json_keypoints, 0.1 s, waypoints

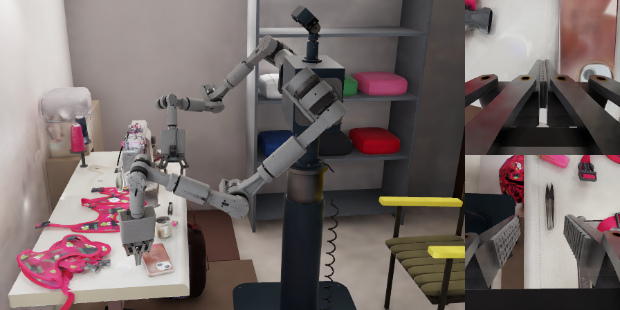R 497 -87 98, -3 49 -87, 100 6 0, 50. L 573 393 44, 11 -33 -94, -95 -31 0, 0. Base. Camera 335 1683 846, -4 -94 -34, -100 4 0
{"right": {"points": [500.4, -145.9, 201.7, 462.3, -88.6, 97.4, 531.9, -84.5, 97.6]}, "left": {"points": [560.2, 433.0, 156.1, 563.5, 390.3, 43.5, 582.5, 396.5, 43.5]}, "base": [0.0, 0.0, 0.000]}

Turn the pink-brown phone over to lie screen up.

{"right": {"points": [501.0, -145.3, 200.9, 462.5, -88.2, 96.6, 532.7, -83.9, 96.7]}, "left": {"points": [558.4, 427.5, 152.5, 561.5, 384.9, 39.9, 580.6, 391.0, 39.9]}, "base": [0.0, 0.0, -0.001]}
